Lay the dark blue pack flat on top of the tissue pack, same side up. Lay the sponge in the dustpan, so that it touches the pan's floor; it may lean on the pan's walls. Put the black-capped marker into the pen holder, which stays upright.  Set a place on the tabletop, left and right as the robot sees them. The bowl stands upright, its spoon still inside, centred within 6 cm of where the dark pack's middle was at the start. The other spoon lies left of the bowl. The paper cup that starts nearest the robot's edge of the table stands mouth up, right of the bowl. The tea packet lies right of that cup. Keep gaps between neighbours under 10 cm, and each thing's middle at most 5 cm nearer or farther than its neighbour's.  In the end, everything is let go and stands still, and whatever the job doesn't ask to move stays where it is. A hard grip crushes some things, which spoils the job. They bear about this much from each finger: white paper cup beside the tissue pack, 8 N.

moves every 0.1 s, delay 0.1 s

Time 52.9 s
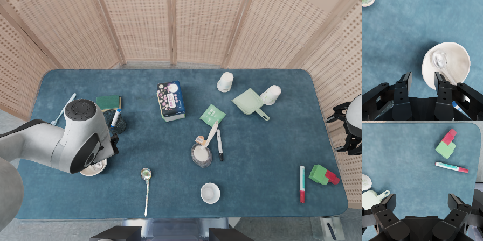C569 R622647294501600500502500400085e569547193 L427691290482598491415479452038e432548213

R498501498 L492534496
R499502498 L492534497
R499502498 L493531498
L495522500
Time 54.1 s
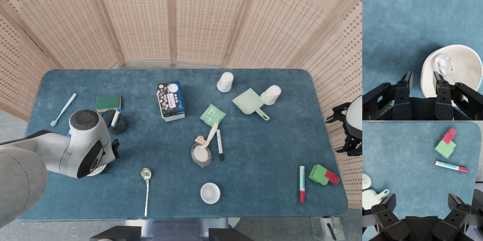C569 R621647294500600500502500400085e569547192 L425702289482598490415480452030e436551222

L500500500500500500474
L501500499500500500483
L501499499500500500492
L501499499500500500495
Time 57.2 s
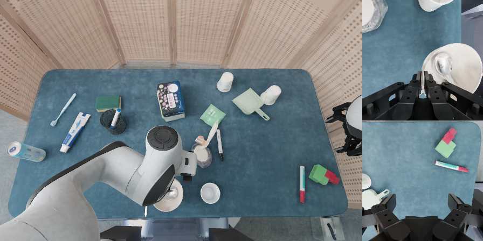C569 R621647294500600500502500400085e569547192 L494688264500598481492481402005e442547206

L513543503498491501495
L505536507499495501495
L504528508500496501495
L505518508
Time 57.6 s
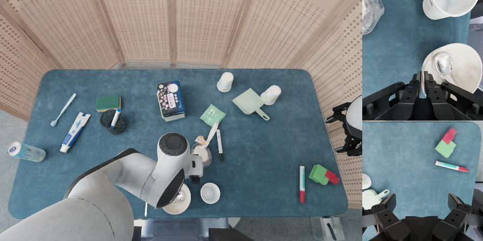C569 R621647294500600500502500400085e569547192 L498699262500598479501479402005e450550213

L505510507
L505505507
L505502506
L505502506
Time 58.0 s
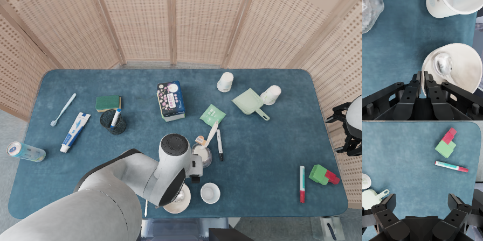C569 R621647294500600500502500400085e569547192 L498702262499598479501479402005e452551216

L504502505
L503503505500499499525
L502503503500500499525
L500502502500500500523
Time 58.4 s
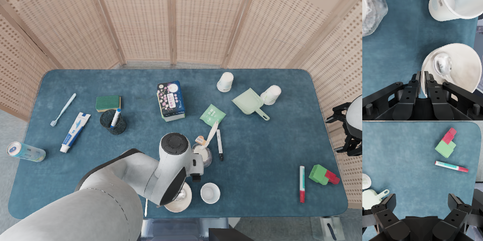C569 R621647294500600500502500400085e569547192 L499702263500598479503479402011e453551216

L499502501500501500515
L498501501500501500506
hold
hold
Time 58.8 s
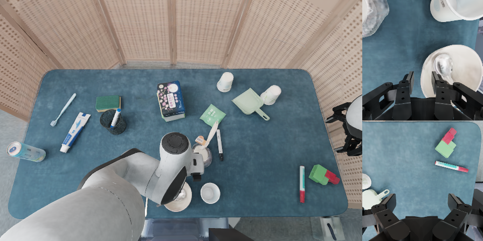C569 R621647294500600500502500400085e569547192 L499702264500598479503479402030e453552217

hold
hold
hold
hold
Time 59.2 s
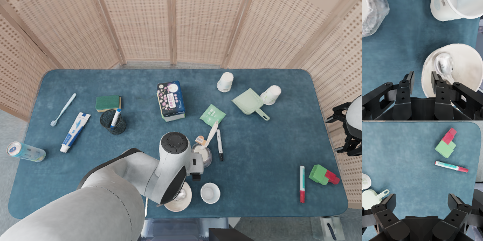C569 R621647294500600500502500400085e569547192 L499702264500598479502479402029e453552217

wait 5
L500488502
L500477504
L501461508501496501500
L501447510501493502500
L519449517506477505500
L535456522510465508500
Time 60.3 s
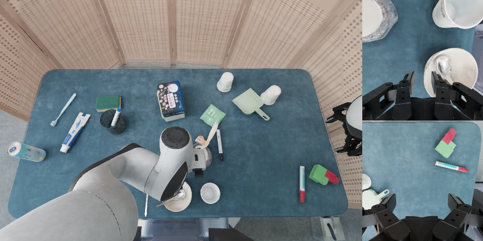C569 R621647294500600500502500400085e569547192 L502695267502598481507481402029e450550214

L531471516508469508500
L537487513509465507500
L524497508506473506500
L529504514509467506500
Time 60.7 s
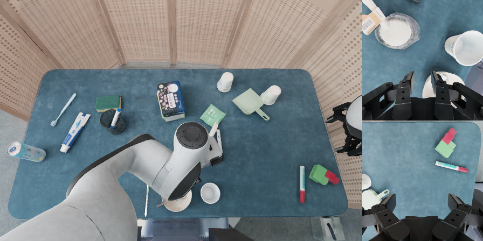C569 R621647294500600500502500400085e569547192 L512685272503599491539490408029e449549211

L523507514507473505500
L531508518510466504500
L525507514508473503500
L531507517510467502500
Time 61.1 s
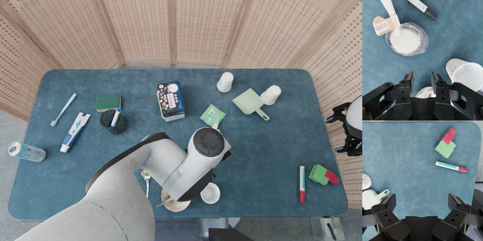C569 R621647294500600500502500400085e569547192 L520686275502600498564498424029e453550213

L525506514508473502500
L532506518511466500500
L526505517509473500500
L533505520511466499500
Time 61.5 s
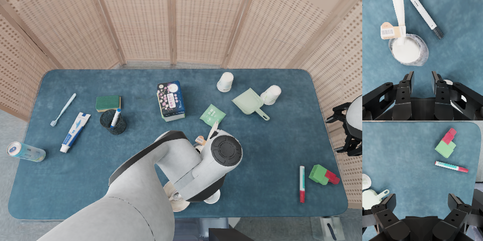C569 R621647294500600500502500400085e569547192 L529687278501600507584503446029e458553215

L526505518509473499500
L537511523512466497500
L546518528514460495500
L540529527513463495500
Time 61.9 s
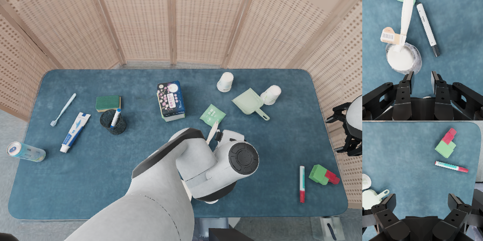C569 R621647294500600500502500400085e569547192 L538688281501599515597503475029e465556217

L532538524510471496500
L518532519507482498500
L508521516505490499500
L503508514504494500500
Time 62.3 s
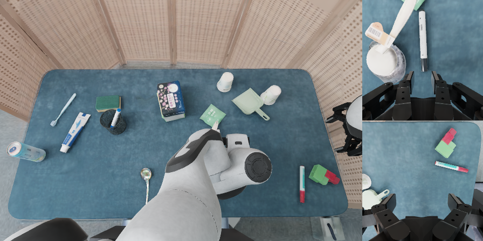C569 R621647294500600500502500400085e569547192 L547698285499597523600500502029e475562219

L501499512503497500500
L501495510503498500500
L500495508503498500500
L499497505
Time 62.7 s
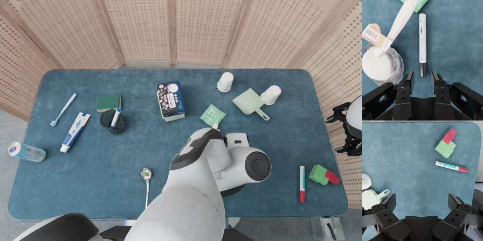C569 R621647294500600500502500400085e569547192 L547699287499597524600500505029e477564220

L499499502
hold
hold
hold
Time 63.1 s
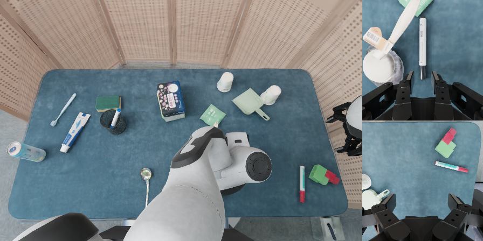C569 R621647294500600500502500400085e569547192 L547698288499597526600500506029e477564220

L499512503
L499523506
L500530508
L501533509
L503531510
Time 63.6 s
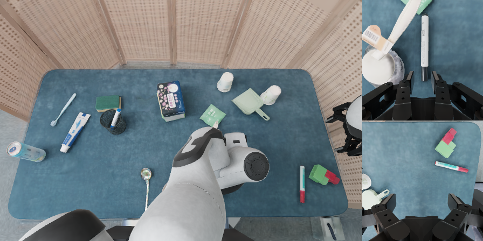C569 R621647294500600500502500400085e569547192 L546703289498597526600501506029e479566221

L504526510
L504517508
L504510507
L504505505
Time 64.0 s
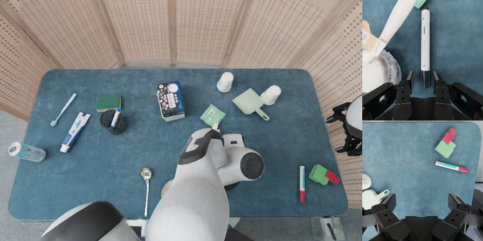C569 R621647294500600500502500400085e569547192 L546710290497597526600502506029e483570223

L503502505
L503501504
L502502504
L502502503
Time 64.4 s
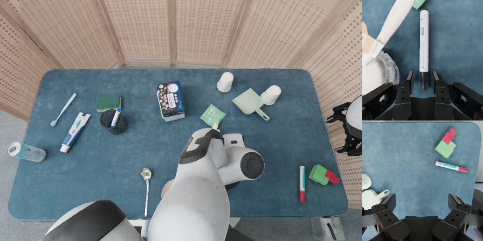C569 R621647294500600500502500400085e569547192 L547710291498596526600501506029e484571224

L501503502
L501502500499501500470
L501501499499501500470
L502500498499501500474
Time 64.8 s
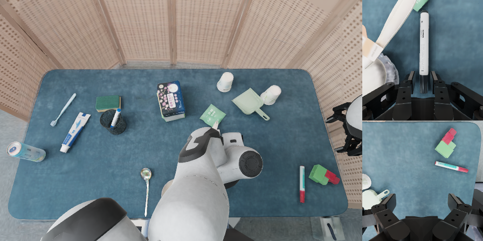C569 R621647294500600500502500400085e569547192 L547710292498596526600500506021e484571224

L501500498500501500483
L500500498500501500486
L500500499500501500486
L500500499500501500486
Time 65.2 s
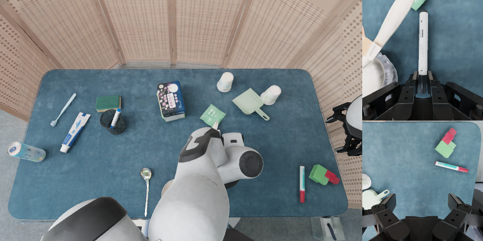C569 R621647294500600500502500400085e569547192 L547710291498597526600500506014e484571224

hold
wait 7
L508493497
L516487494
L523473491
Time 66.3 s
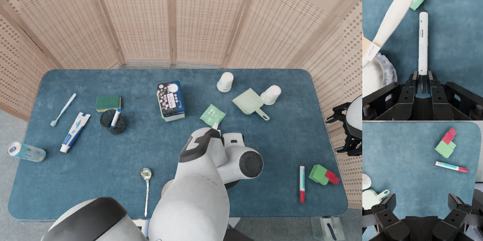C569 R621647294500600500502500400085e569547192 L548710291499597526600500505014e484571224

L526462488
L504447479
L480437472499497502490
L449439468499497502490
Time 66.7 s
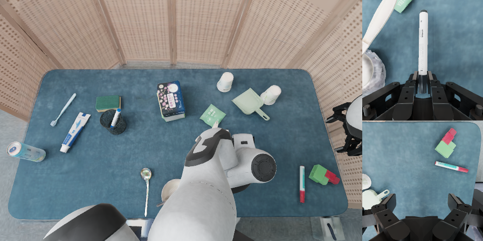C569 R621647294500600500502500400085e569547192 L555703289501596527600499502014e482568221

L423444467498496502490
L405453471499497502490
L397459474499497502490
L396462479500499502490
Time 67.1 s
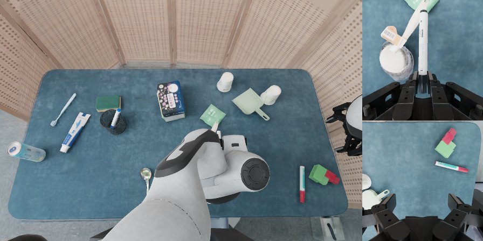C569 R621647294500600500502500400085e569547192 L539689283499596527600500504014e467556215

L398463483500501502490
L400463490503513508490
L401463496506524514490
L403463502509537524490
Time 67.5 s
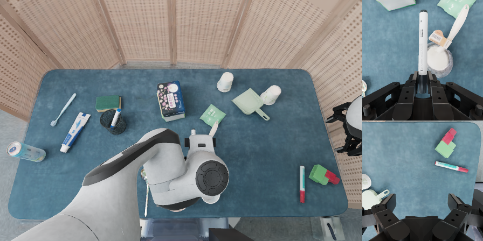C569 R621647294500600500502500400085e569547192 L512681282496596529600505498014e446548208

L405463506511546531490
L411465510510552538490
L415466514509555543490
L420468517507554548490
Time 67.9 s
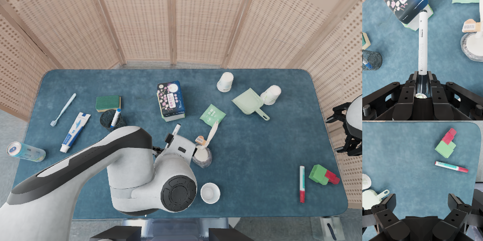C569 R621647294500600500502500400085e569547192 L486672287484589543581537455014e428546198

L424469520505553552490
L428470524503550556490
L431471528501547559490
L433471533499543562490
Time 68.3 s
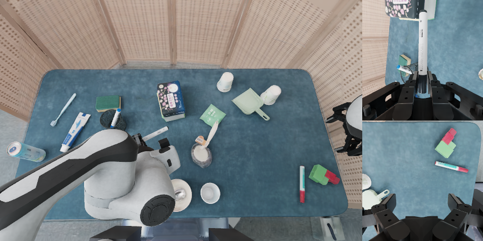C569 R621647294500600500502500400085e569547192 L465664295470574561518567428014e420547191

L434471537497540564490
L435471545495535566490
L436472551494531567490
L440479558493524562490
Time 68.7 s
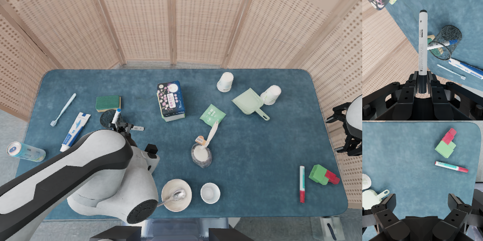C569 R621647294500600500502500400085e569547192 L446656306458552575446552434014e420547189

L445486564493519555490
L457497560495512542490
L466506555496508531490
L480508539498504519490
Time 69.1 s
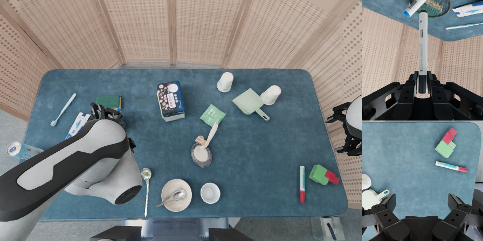C569 R621647294500600500502500400085e569547192 L431652321452534581416511446014e426546197

L490505526500502511490
L495499516502501506490
L497494511503500504490
L497491508504500503490
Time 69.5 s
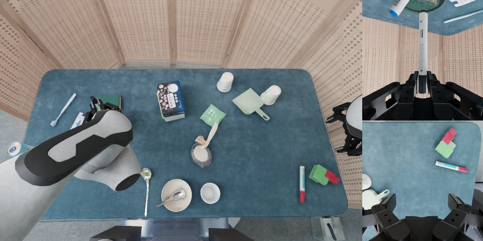C569 R621647294500600500502500400085e569547192 L428656327451532581414499448014e432547206

L497490507504500502490
L498492506503500502490
L499496503
L499499501
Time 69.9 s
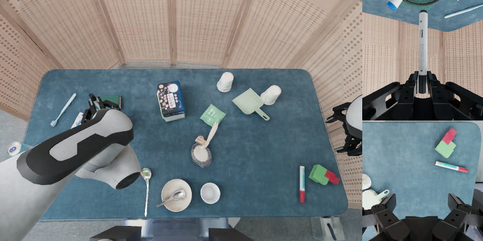C569 R621647294500600500502500400085e569547192 L427654328450528582414499448014e432547206

hold
hold
hold
hold
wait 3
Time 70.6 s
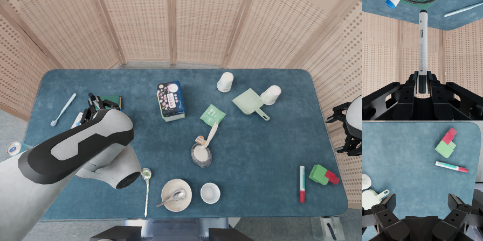C569 R621647294500600500502500400085e569547192 L427654329450528582415498448014e432547207

L501510500
L501520500
L501531499
L501539499
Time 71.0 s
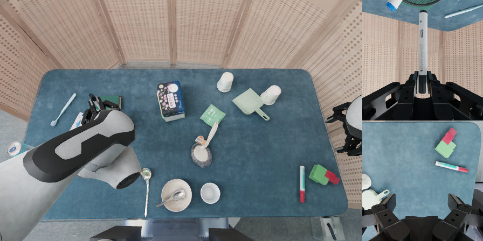C569 R621647294500600500502500400085e569547192 L427656328450528582415499448014e433547209

L501543500
L502544501
L502541503
L503537504
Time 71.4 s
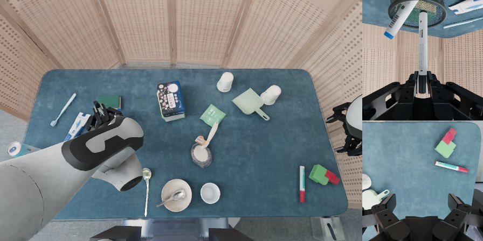C569 R621647294500600500502500400085e569547192 L426668327450528582415499448014e439550217

L502531505
L502527505
L502518504
L502510504
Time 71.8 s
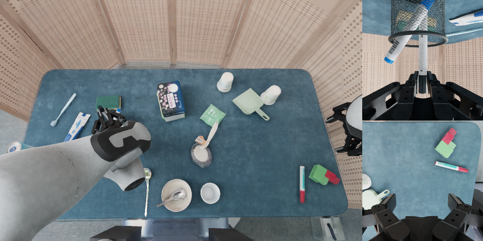C569 R621647294500600500502500400085e569547192 L427677327450528582415499448014e445553226

L502504503
L501500503
L501499502
hold
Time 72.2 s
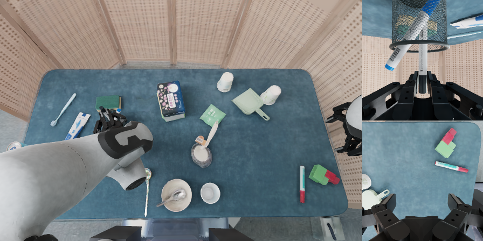C569 R621647294500600500502500400085e569547192 L427679328450528582414499448014e447554228

L501500500500500500520
L500500500500500500520
L500500500500500500520
L499500500500500500511
